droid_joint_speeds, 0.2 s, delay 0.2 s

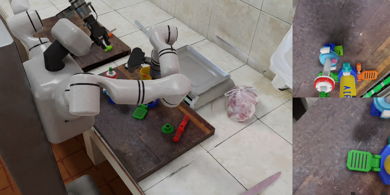R joints 63 80 -106 -91 -95 -104 112, 317 -107 170, -1 17 -98, 74 66 10, 42. L joints -13 -42 77 112 58 78 27, 282 192 275, 24 -56 -79, 88 47 -6, 31. Camera -221 -833 1010, 42 60 -68, 82 -58 0

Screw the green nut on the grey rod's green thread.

[-0.11, -0.02, -0.18, 0.24, -0.18, 0.10, -0.73, 0.33, 0.61, -0.54, -0.22, 0.24, 0.04, -0.17, 0.36, 0.51]
